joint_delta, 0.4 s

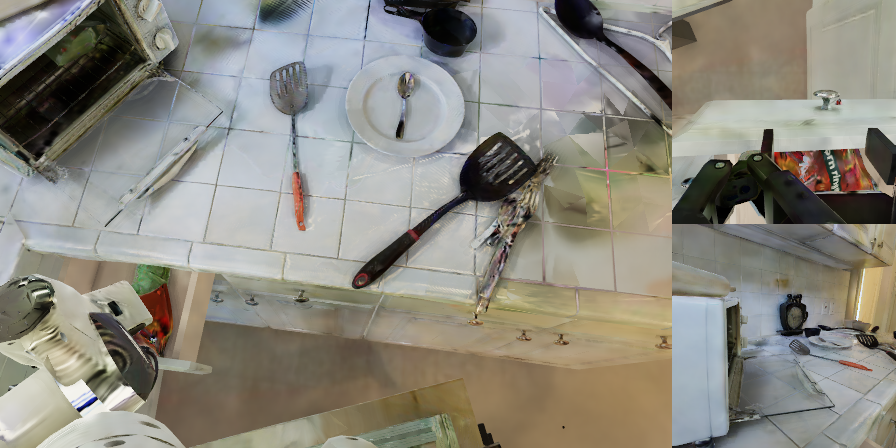R joints 45 -16 -5 -161 12 148 50, 280 267 -32, -5 15 -99, 32 94 13, 69. Camera 150 -62 755, 33 -8 -94, -23 -97 0

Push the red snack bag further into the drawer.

R510591435626535367339439
